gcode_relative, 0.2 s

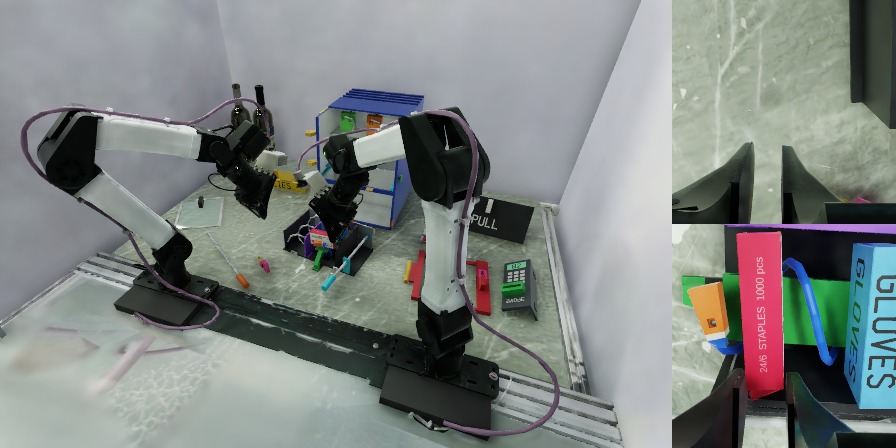R 231 -4 85, 5 46 -89, 99 -13 -1, 15. L 234 198 104, 55 -14 -82, -24 -97 0, 11. Camera -447 -266 627, 77 29 -58, 35 -94 0

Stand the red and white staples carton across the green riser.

T1 G91 G1 X0.7 Y-0.1 Z0.0 A-0.1 B0.1 C-0.5 S6.3
T2 G91 G1 X0.0 Y0.0 Z0.0 A0.0 B0.0 C0.0 S10.6
